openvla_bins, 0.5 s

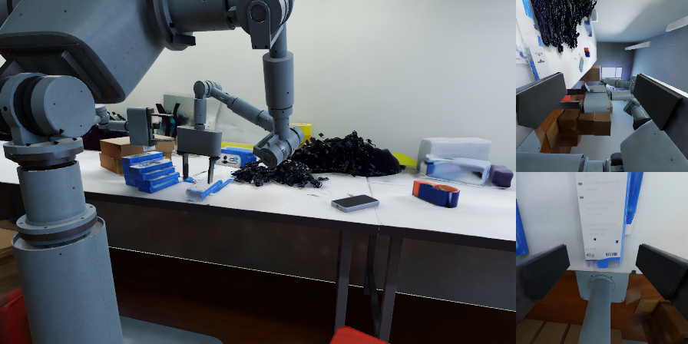R -214 19 1099, -9 95 28, 96 16 -24, 87. L -349 -174 1223, 97 8 -25, 1 -96 -27, 88. Camera 382, 0 -96 -26

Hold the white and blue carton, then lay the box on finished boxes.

128 145 129 126 128 129 255 128 128 128 128 128 128 255
